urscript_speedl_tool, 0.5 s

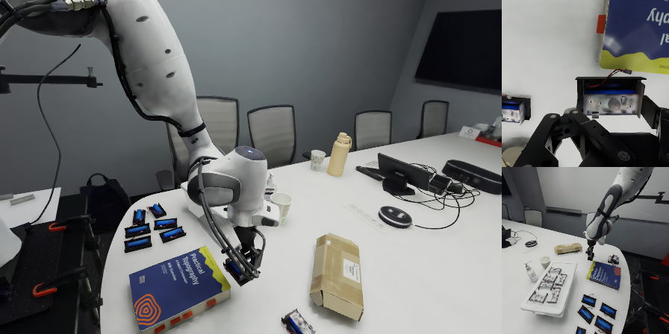R 14 554 492, -1 100 -1, -63 0 78, 70. Camera 664, 4 45 89, 100 -8 0

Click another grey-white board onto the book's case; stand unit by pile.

speedl(in_tool([-0.085, -0.105, 0.035, 0.00, 0.00, 0.12]), a=5)
rq_move(168)
